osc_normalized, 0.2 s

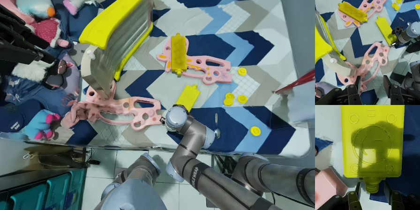R 318 24 26, 0 0 -100, -49 -87 0, 48. L 406 352 564, 16 -26 -95, -83 -55 1, 48. Camera 208 76 810, 30 4 -95, 5 -100 -3

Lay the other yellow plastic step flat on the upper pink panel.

[0.001, -0.001, -0.013, 0.000, 0.000, 0.000, -0.08, 0.000, 0.000, 0.000, 0.000, 0.000, 0.000, -0.10]
